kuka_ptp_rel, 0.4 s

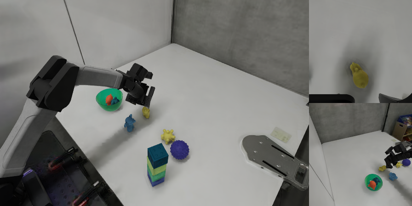R joints 5 142 107 -20 -7 -13, 568 64 121, 57 17 -81, 34 -94 4, 73. Camera 172 -414 721, 52 51 -69, 70 -71 0

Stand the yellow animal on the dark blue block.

PTP_REL {A1 -0.06, A2 1.51, A3 0.30, A4 0.80, A5 -0.14, A6 0.29}
GRIP(72.6)
